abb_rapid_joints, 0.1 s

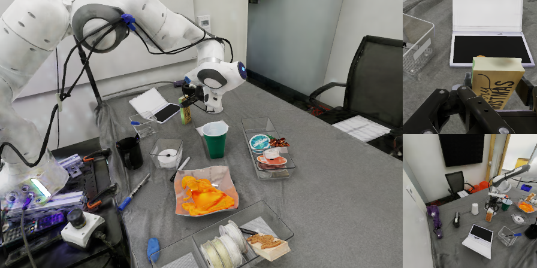R joints -11 53 15 -83 35 100 42, 587 189 109, -43 72 -55, 86 51 0, 52. Camera 264 -728 588, 32 76 -56, 90 -44 -8
MoveAbsJ [-11.4,52.9,15.5,-83.0,34.9,99.9,42.0], vmax, fine, tool0;
g_MoveTo 52.1;

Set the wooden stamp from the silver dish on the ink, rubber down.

MoveAbsJ [-11.4,52.9,15.4,-82.8,35.1,99.5,42.0], vmax, fine, tool0;
g_MoveTo 12.4;
